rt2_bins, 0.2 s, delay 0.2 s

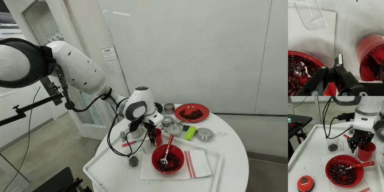R 615 -36 68, -2 0 -100, 74 68 -2, 45. Camera 300 -468 594, 55 73 -39, 71 -66 -24

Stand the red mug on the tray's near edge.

0 128 128 130 127 128 128 237
